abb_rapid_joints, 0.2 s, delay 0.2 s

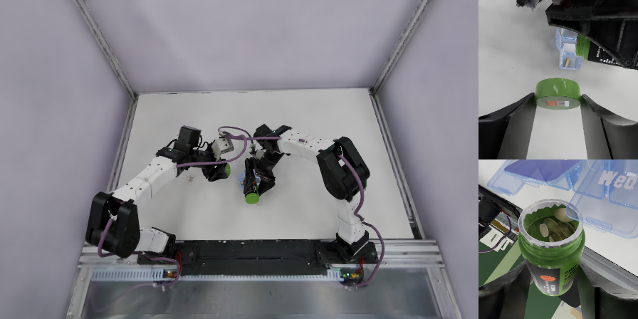R joints 37 116 82 -54 -41 35, 199 10 79, -40 54 -74, -9 -83 -55, 49. L joints -21 78 51 -26 38 34, 267 107 125, 22 -74 -63, -94 -34 8, 49. Camera -169 19 955, 50 4 -87, 0 -100 -4
T_ROB_R: MoveAbsJ [37.4,116.5,82.1,-54.4,-41.3,35.4], vmax, fine, tool0;
T_ROB_R: g_MoveTo 49.3;
T_ROB_L: MoveAbsJ [-20.9,78.0,50.6,-25.6,38.2,33.5], vmax, fine, tool0;
T_ROB_L: g_MoveTo 49.0;

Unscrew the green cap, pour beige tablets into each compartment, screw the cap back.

T_ROB_R: MoveAbsJ [37.0,116.1,82.0,-56.1,-42.2,34.5], vmax, fine, tool0;
T_ROB_R: g_MoveTo 6.5;
T_ROB_L: g_MoveTo 6.8;
